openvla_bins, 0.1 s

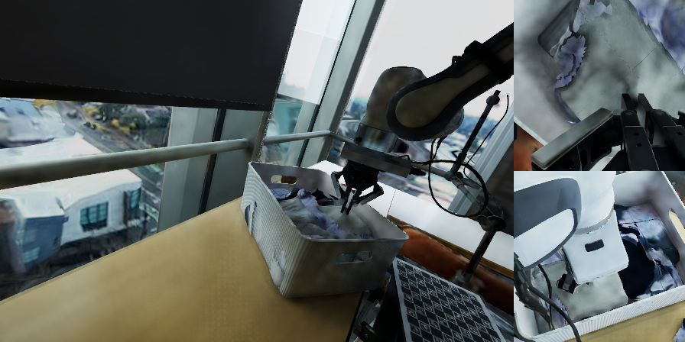R 232 98 648, -22 91 35, -89 -33 30, 9. Camera 408, 25 -90 -35

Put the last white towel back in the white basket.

128 128 128 128 128 128 141
